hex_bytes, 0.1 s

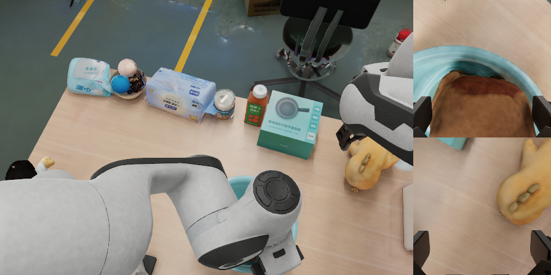R 358 729 419, 0 100 0, 98 0 18, 85. L 99 810 200, 0 100 0, -92 0 -38, 85. Camera 968, 0 86 51, 100 0 0

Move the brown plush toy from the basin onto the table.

800800800800800800011800800800800800800000
